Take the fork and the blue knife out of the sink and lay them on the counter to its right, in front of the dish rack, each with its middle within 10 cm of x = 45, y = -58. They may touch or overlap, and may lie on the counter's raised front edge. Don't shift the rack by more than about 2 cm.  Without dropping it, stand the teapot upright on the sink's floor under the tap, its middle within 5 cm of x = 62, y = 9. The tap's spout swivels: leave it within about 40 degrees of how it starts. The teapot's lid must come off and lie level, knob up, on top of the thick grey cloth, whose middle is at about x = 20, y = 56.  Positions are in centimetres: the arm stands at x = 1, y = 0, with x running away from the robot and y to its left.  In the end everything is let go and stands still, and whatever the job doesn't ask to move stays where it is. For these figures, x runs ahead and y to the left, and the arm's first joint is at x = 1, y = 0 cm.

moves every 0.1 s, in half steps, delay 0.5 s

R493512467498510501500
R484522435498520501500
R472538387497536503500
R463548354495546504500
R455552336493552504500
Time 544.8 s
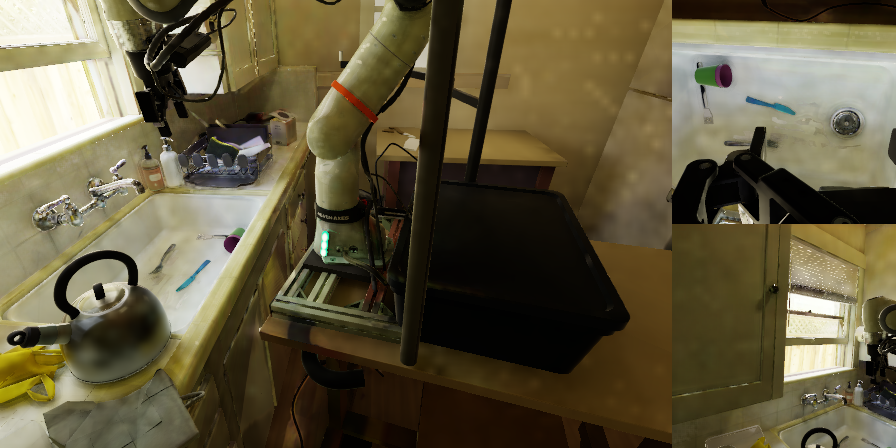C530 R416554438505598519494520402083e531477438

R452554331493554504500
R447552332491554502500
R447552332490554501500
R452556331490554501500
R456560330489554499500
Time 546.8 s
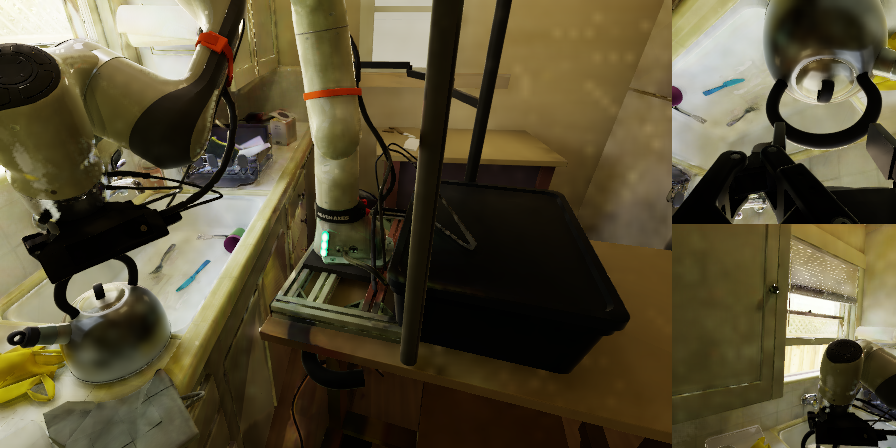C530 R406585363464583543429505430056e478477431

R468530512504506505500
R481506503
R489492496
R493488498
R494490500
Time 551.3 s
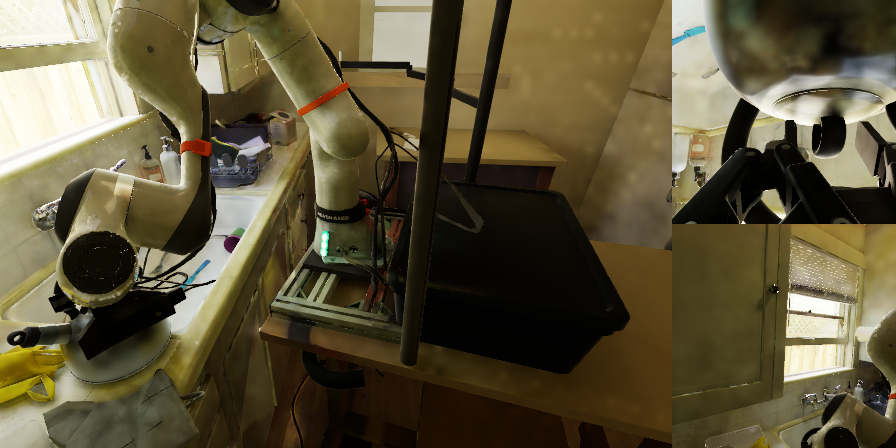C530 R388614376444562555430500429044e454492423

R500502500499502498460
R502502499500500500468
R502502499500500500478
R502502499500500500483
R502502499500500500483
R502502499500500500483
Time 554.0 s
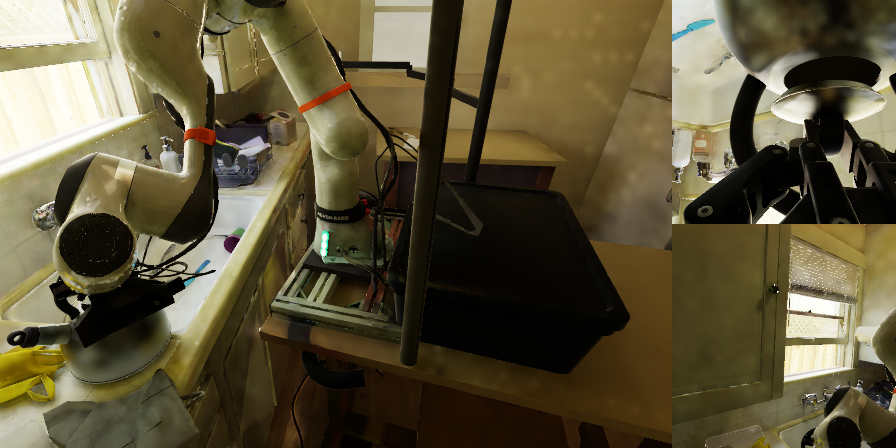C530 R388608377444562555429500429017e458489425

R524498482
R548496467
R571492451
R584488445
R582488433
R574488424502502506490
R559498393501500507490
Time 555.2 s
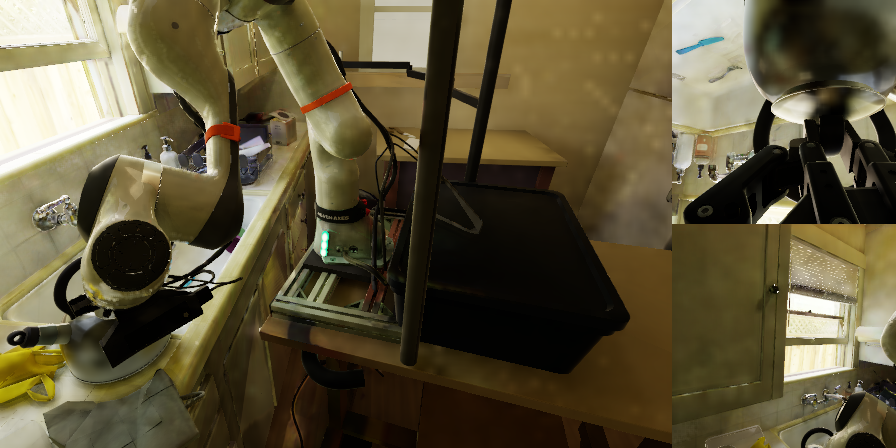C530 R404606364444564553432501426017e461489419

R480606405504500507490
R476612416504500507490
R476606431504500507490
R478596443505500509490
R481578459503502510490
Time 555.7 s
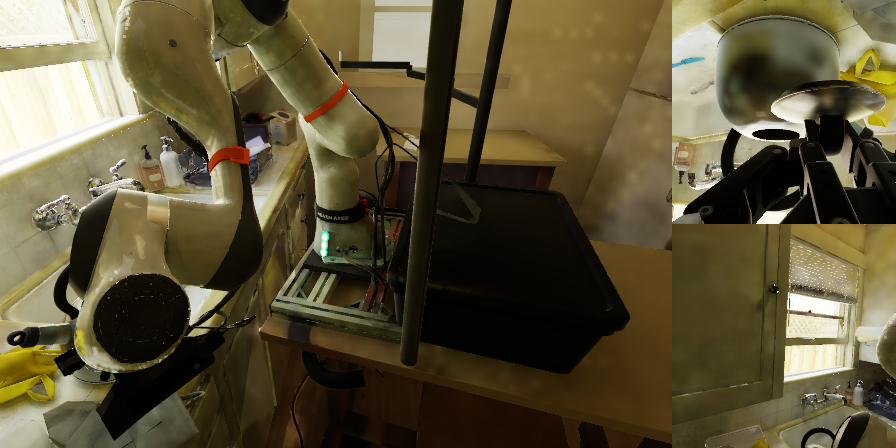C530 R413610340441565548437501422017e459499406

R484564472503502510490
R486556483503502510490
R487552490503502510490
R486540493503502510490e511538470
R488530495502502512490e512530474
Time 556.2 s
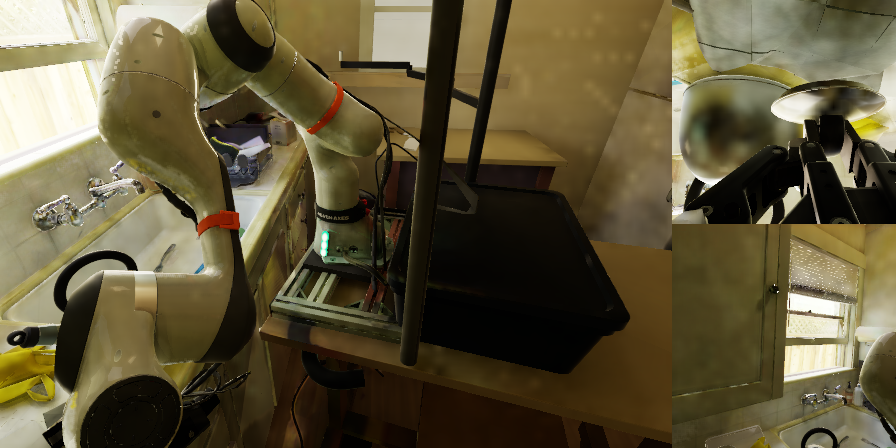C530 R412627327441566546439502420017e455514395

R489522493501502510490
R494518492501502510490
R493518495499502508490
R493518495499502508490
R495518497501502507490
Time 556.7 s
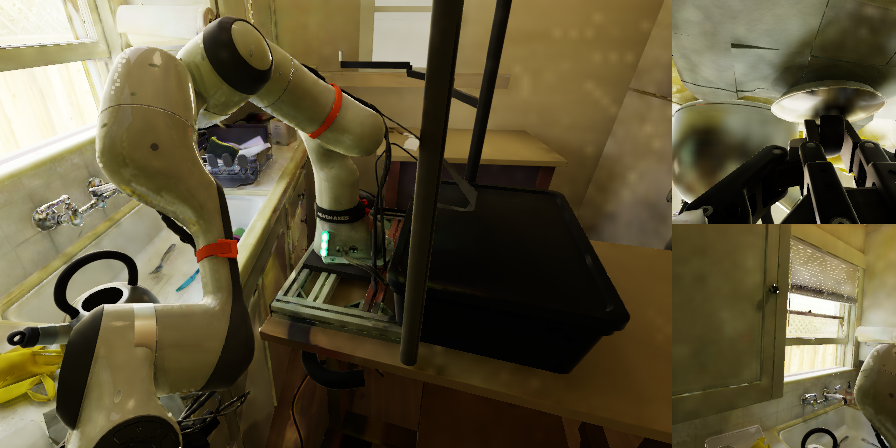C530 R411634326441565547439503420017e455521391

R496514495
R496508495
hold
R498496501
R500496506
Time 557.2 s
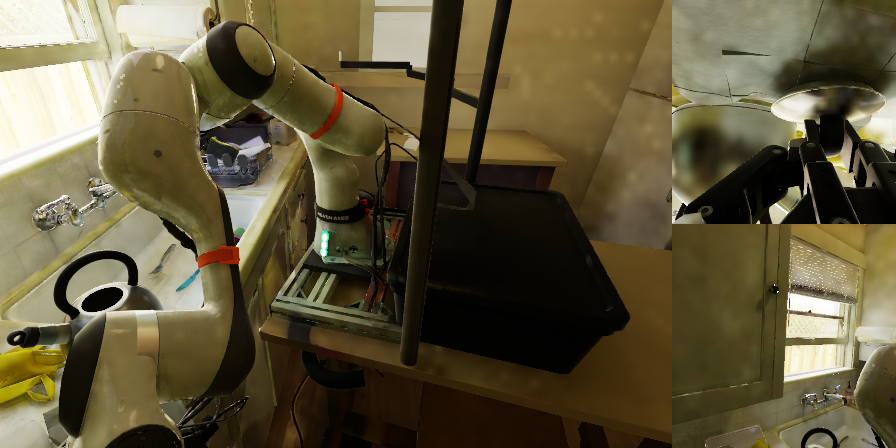C530 R410635325439564548439501421017e456522390

R501496504
R501496504
R503498503
hold
hold
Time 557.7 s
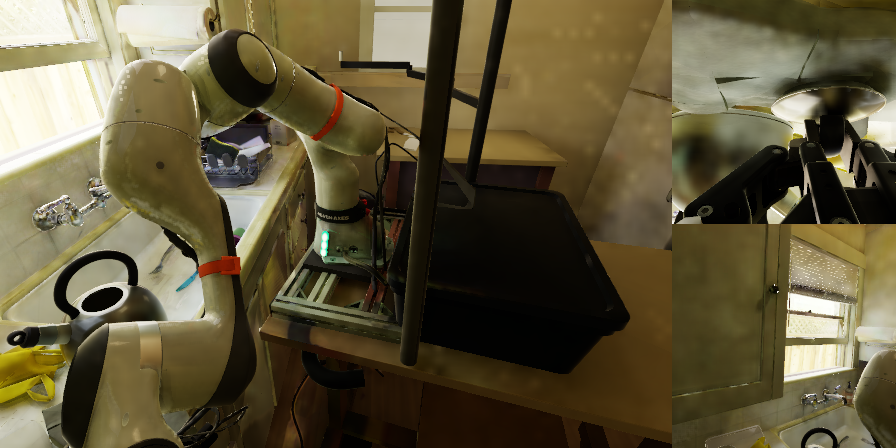C530 R409637324438563548439500421017e457524388

hold
hold
hold
hold
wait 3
R500500503500500500528
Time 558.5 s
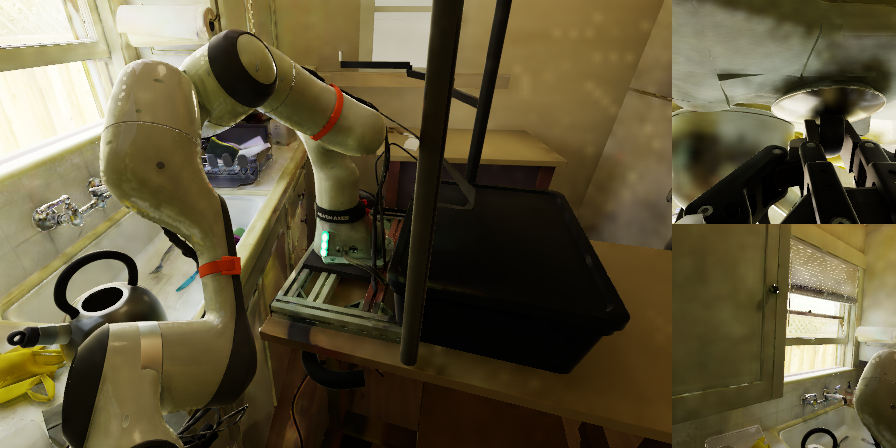C530 R410637324438562548439500421017e457524388

R500500503500500500528
R500500503500500500527
R500500503499500498519
R500500503499500498509
hold
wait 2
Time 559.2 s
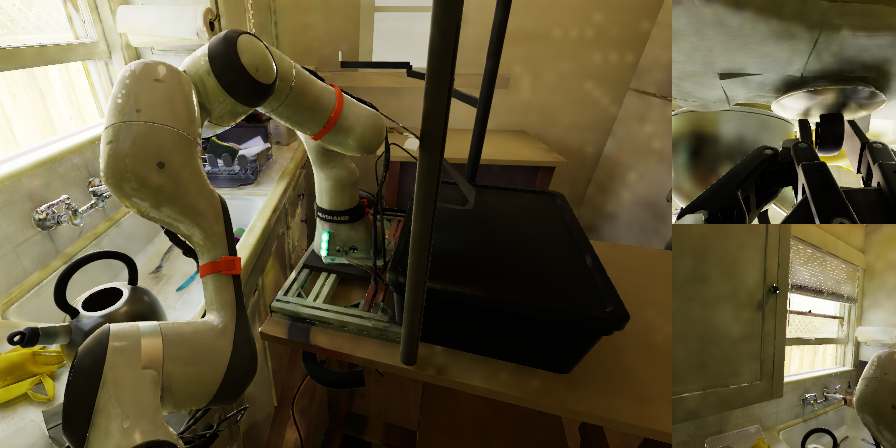C530 R410637324438562548439500421030e457524388

hold
hold
hold
hold
R510470494
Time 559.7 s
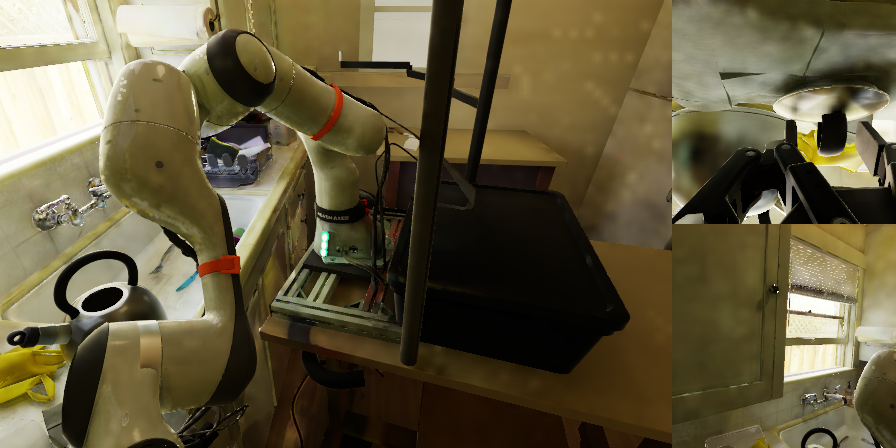C530 R410637325439562548439501421044e456523388

R521440490
R537418516496492493500
R550406547497486484500
R561418600495476473500
R564432640495468463500
R559446672494462458500
R556452693494460458500e599314678
R547458701494458458500e646328667
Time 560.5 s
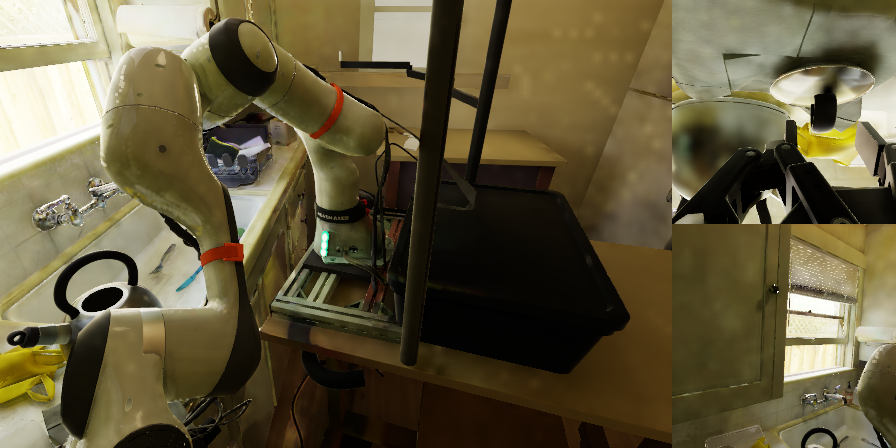C530 R412631323438564545440499420044e457518392

R541458701493456461500
R525458696493474470500
R511460692490494479500
R493466681490518488500
R480472669489532493500
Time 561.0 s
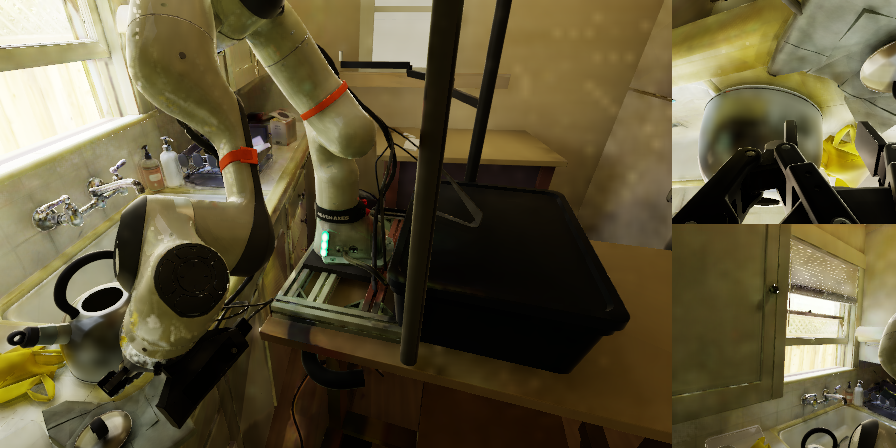C530 R423623343448581528458504409044e460493415

R464482656489538496500
R452492648488542495500
R444504642486542493500
R439512635488544492500
R436518632487544490500
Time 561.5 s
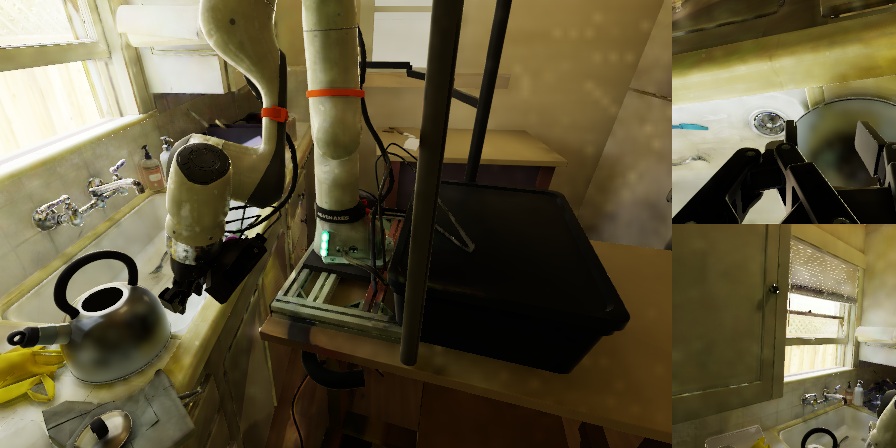C530 R429622380467592520464508407044e486474433

R434524632487544490500
R432530631487540490500
R429536633488538489500
R425544631488538489500
R417548631489538491500
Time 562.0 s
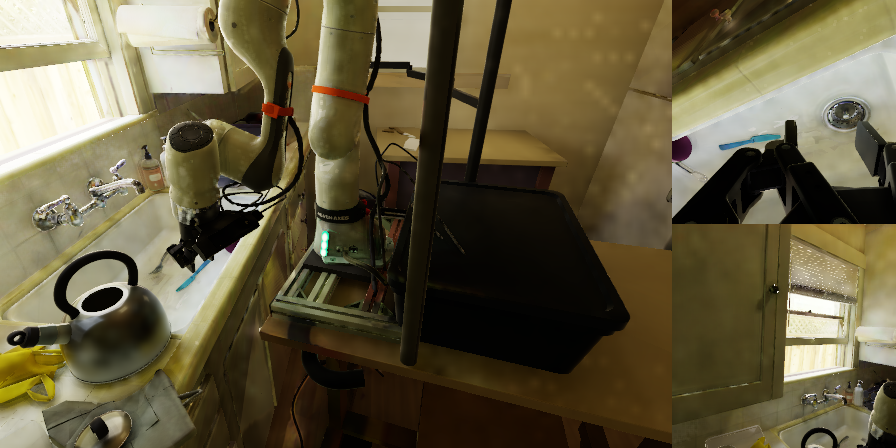C530 R423624413478594525438506422044e495472437

R410558632491540489500
R407568631491542489500
R404580631491546489500
R404590634492548491500
R406598627490552495500
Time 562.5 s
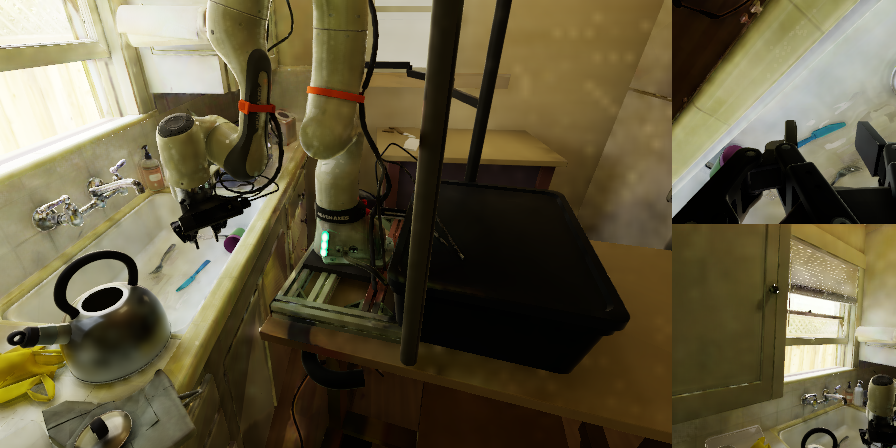C530 R416629441491596525418507444044e484473445

R406604619488556502500
R409610606485560507500
R408614596482562510500
R407626589481562511500
R405636586481562511500
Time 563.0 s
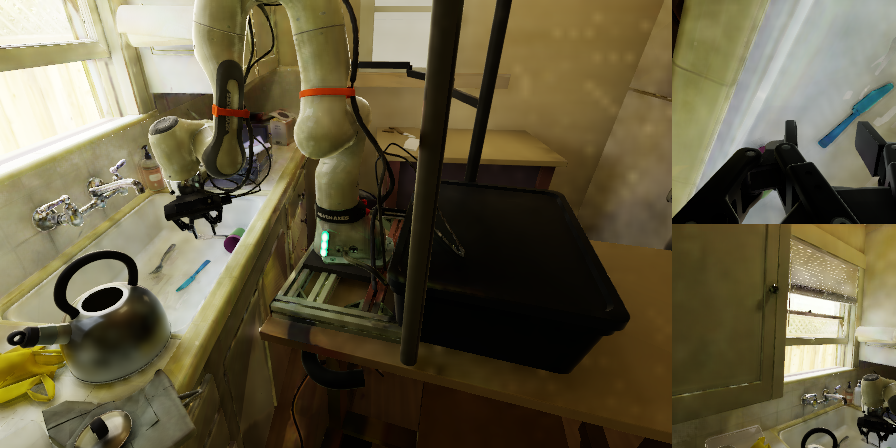C530 R406639466502598520405508470044e467481460

R409642572482552510500
R413644558485542507500
R423636539491526505500e426636542
R428628527495516504500e430628523
R443594517498508501500
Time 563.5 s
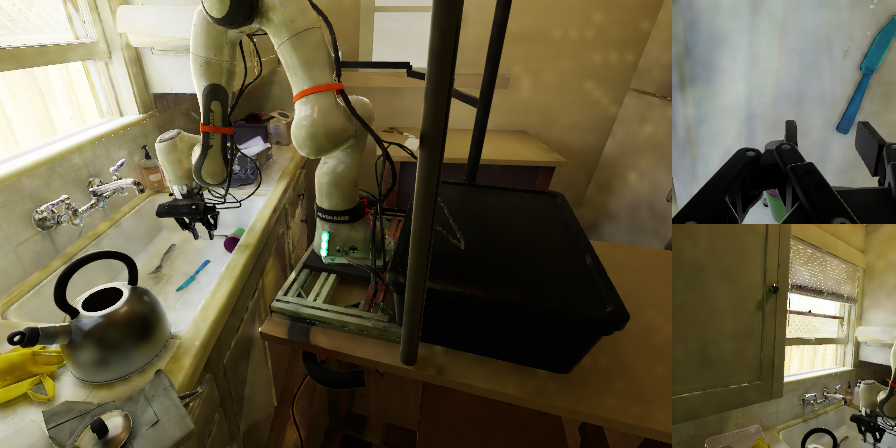C530 R395656485504600509400503506044e452495476

R455562512
R463534513
R470518515
R478512514
R484510509
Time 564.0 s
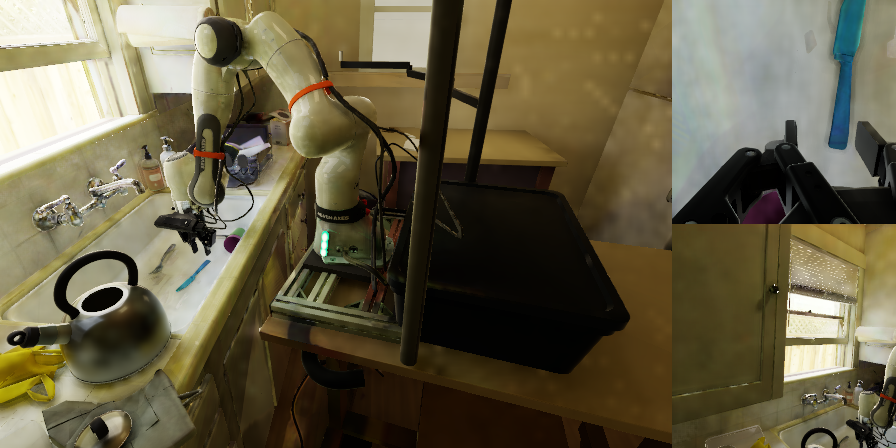C530 R386677493502600500404502527044e442514488

R493510504
R498508501
R503504503
R505502503
R505498503
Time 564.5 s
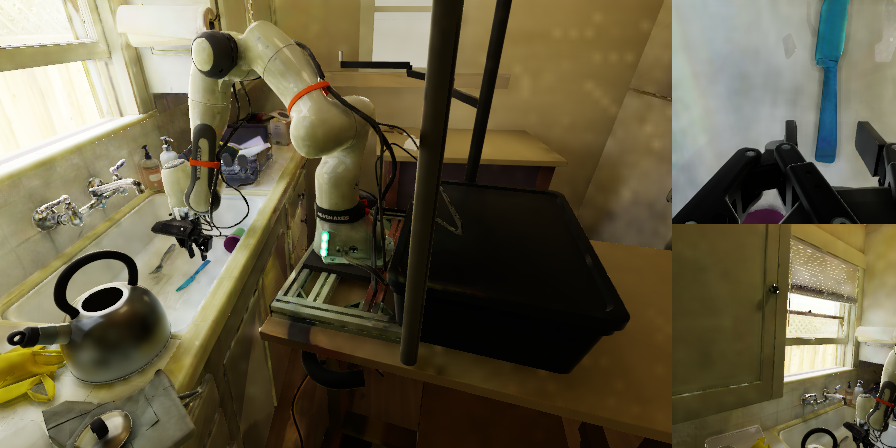C530 R382682494501600500404501529044e439521488

R503496500
R502496499
R502496499
R502496499
R502496499
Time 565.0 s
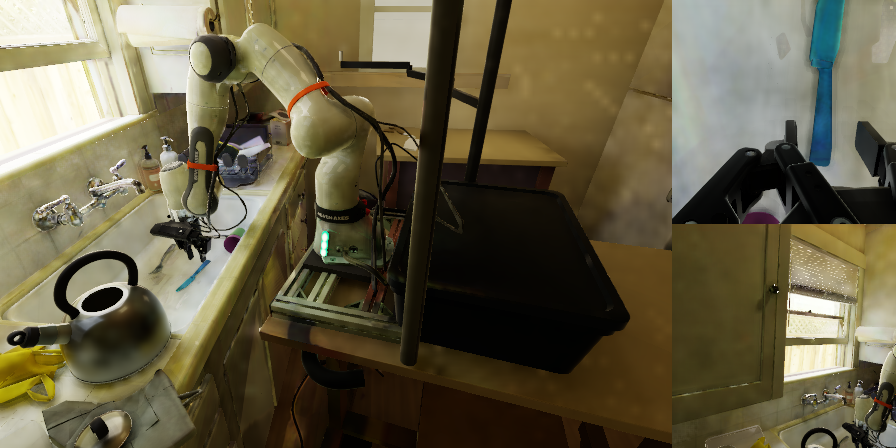C530 R381683494501600501404501528044e438522487

R502496499
R502496499
R502496499
R502496499
R502496499
R502496499
R502496499
R502496499
hold
hold
hold
R503500497
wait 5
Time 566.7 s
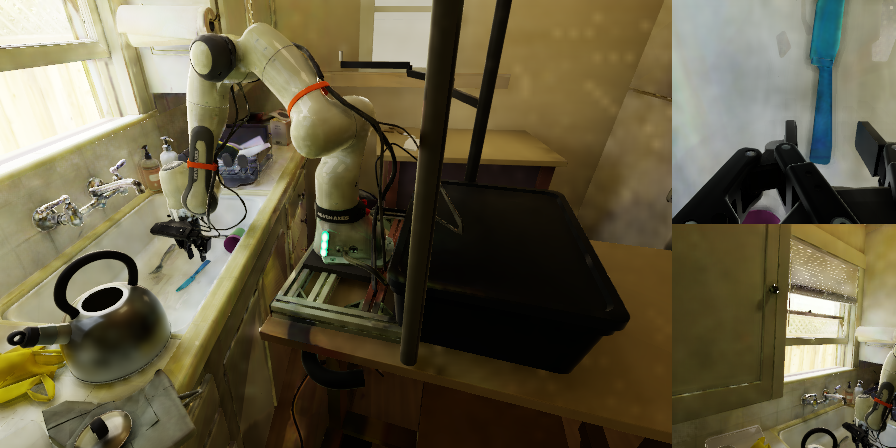C530 R381683494502600501404501528044e438522488

R497518500
R493534498501498502500
R492552496501496502500
R487568498
R482572500503494503500
R477570504503494503500
R477560507504496505500
R478550508502496506500
R479540510502496506500
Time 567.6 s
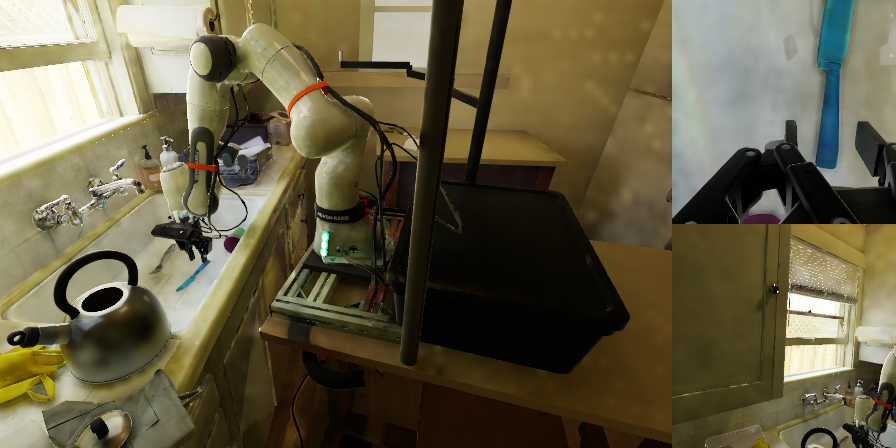C530 R382684493503600500404502528044e437523488

R482536510504496505500
R482534510504498505500
R484532509504498505500
R485532507504498505500
R485532507504498505500
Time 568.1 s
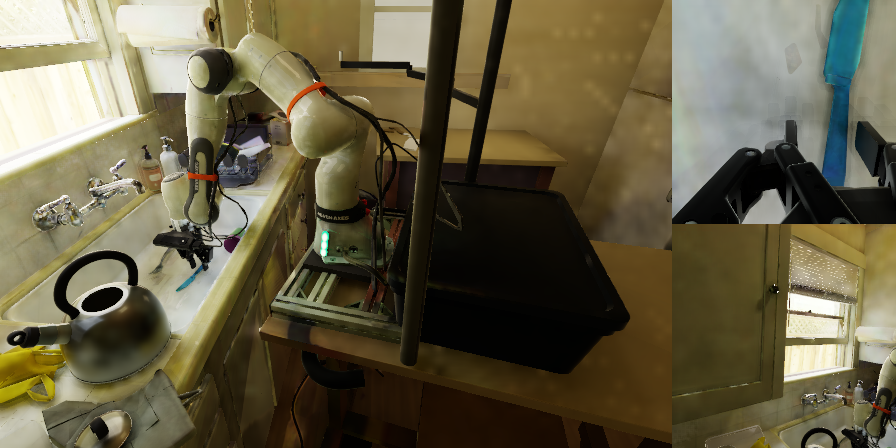C530 R382692492503600500404503526044e435529488

R485532507504498505500
R485532507504498505500
R485530507502498506494
R485528507502498506494
R485526507504498505488
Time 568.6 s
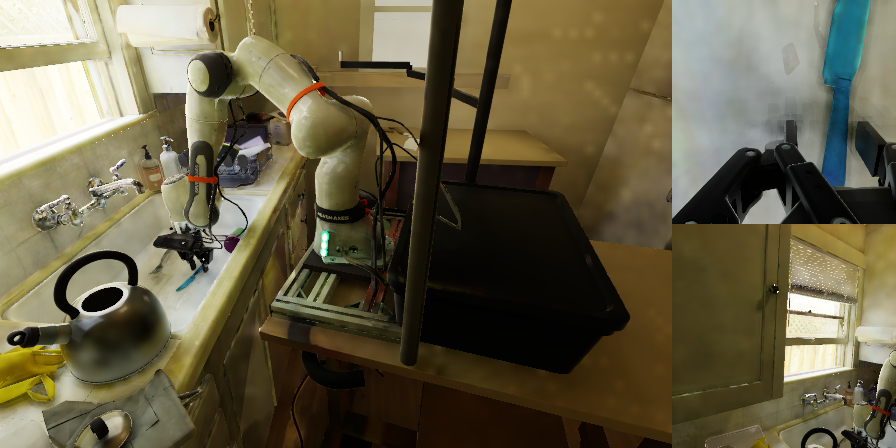C530 R381694493503600500404503526044e434531488

R487526506504498505493
R488526505504498505488
R493528504503498503493
R495528504501498502488
R501530502501498502493
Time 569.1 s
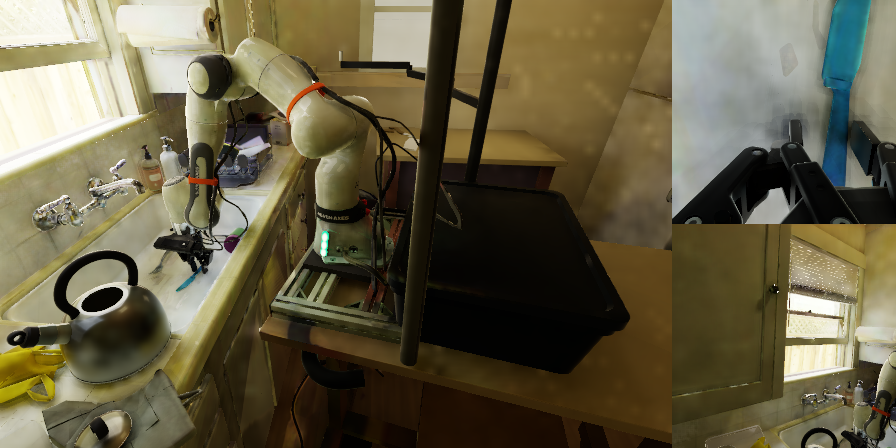C530 R381695493503600500404503526037e434532488

R501530502501498502486
R507530499502500499491
R507530499502500499484
R507532499502500499484
R507532499502500499484
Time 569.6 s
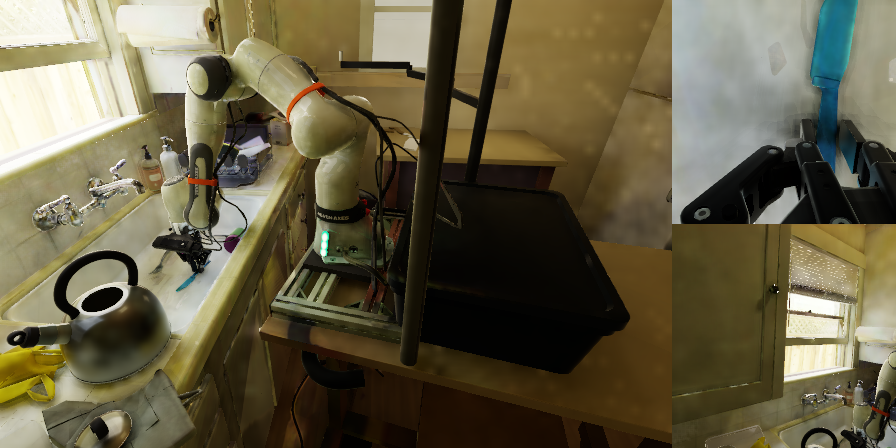C530 R379695493501600501403501526019e434533487

R507532499
R507522499
R507510499
R507510499
R507510499
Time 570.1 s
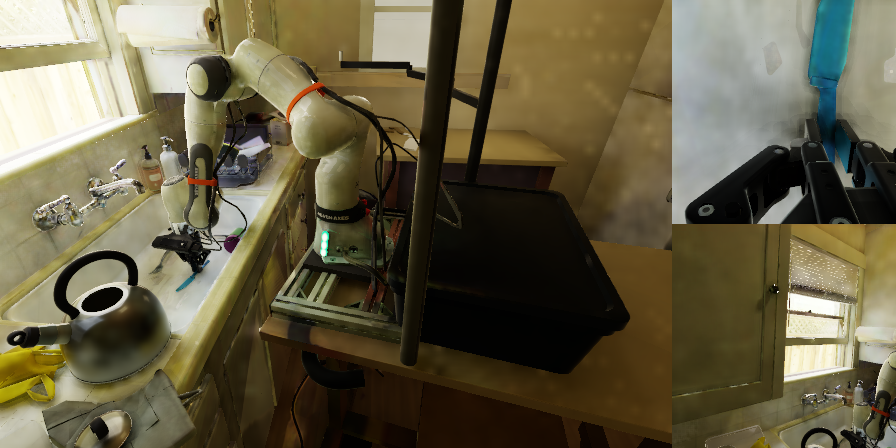C530 R378695494501600501403500525015e434532487

R507510499
R507510499
R507510499
R507510499
R507510499
R507510499
R517478499
R527446498
R540406500500498500490
R549370506500494503490
R561336514498490504490
R574318519498486507490
R586312524496484508490
R597312528498482507490
R605320534498480507490
R611328542497480505490
R620342555497480505490
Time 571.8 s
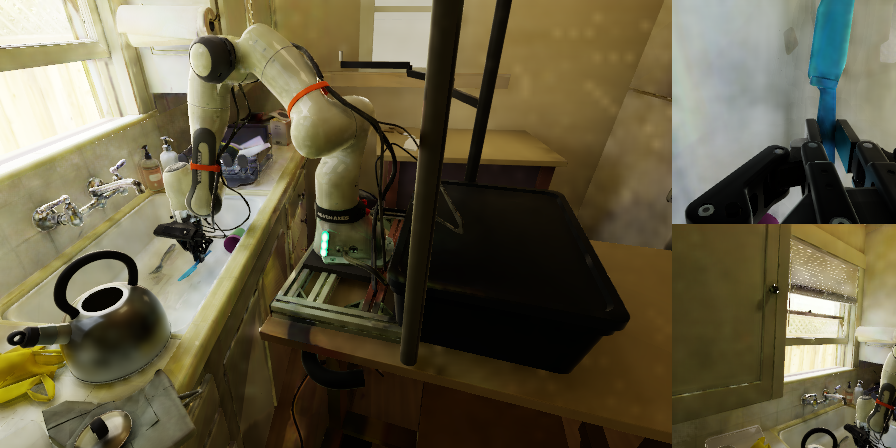C530 R382681495499600501403499523015e440520488

R625354567498480504490e656384446
R632378582502478509490e639402435
R634396591506478510490
R636428602509476514490
R636452611510478515490
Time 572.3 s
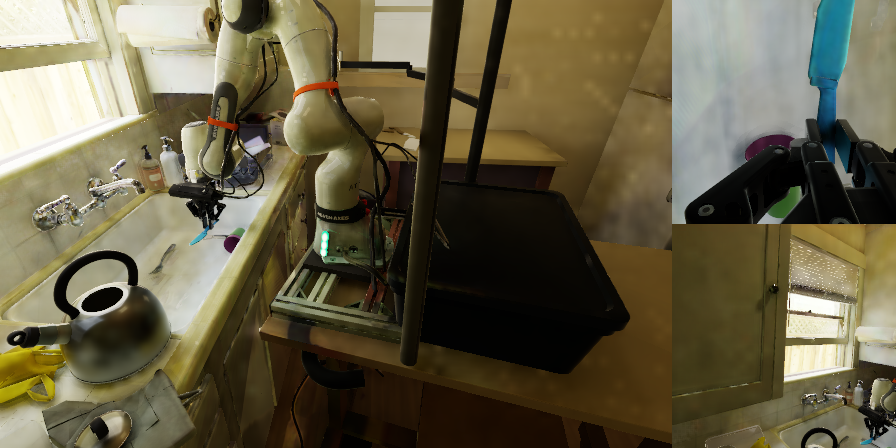C530 R395652503492600497401493513015e463496491

R625478622510478515490
R610494630510480518490
R588504635507482518490
R567508638504482520490
R546508644503486516490
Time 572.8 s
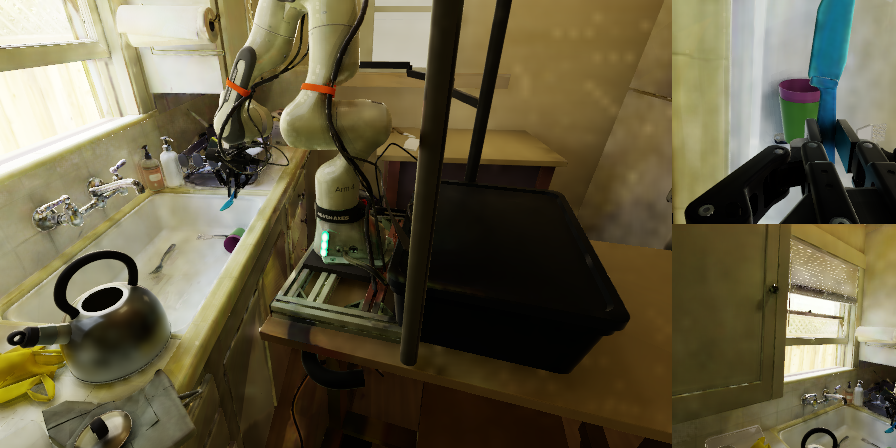C530 R415632521484599495401484500015e488482487

R540512649502490512490e556554573
R535514653500494506490
R531514654
R525514657
R521514658
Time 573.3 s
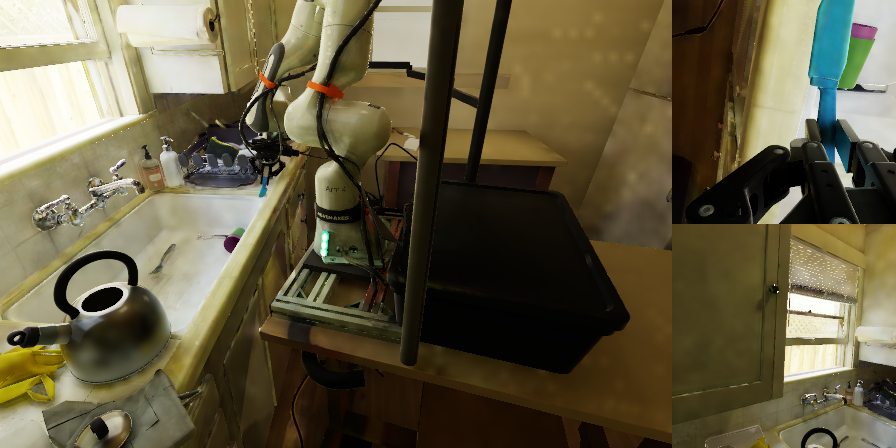C530 R437631545476597498404476488015e504484492

R518518660
R518520663
R515522660
R512524660
R500530636
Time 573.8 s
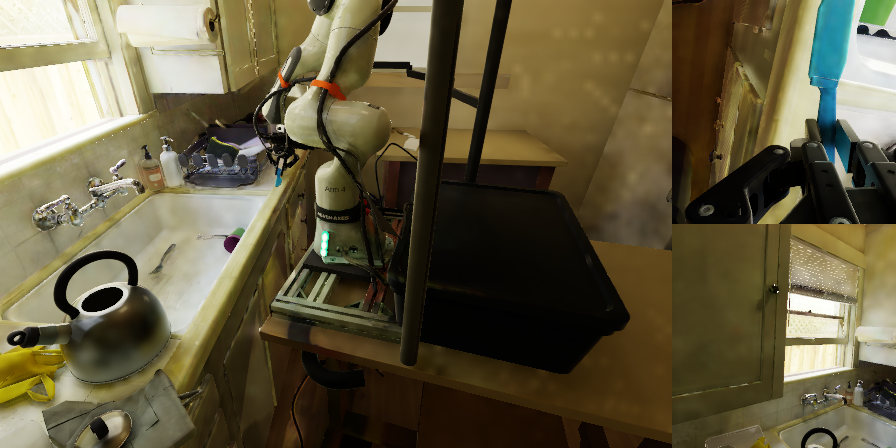C530 R445633571473596498405473486015e512493504

R489534614e470586557
R479538586e465576548
R472536569
R466534555
R466534547
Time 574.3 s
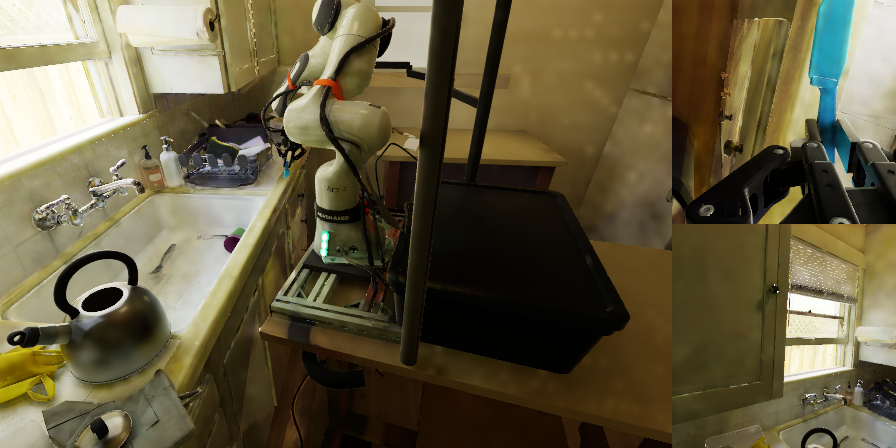C530 R449636598472596498405472486015e513506515

R479524537
R491514526
R500506518
R507498515
R508496512
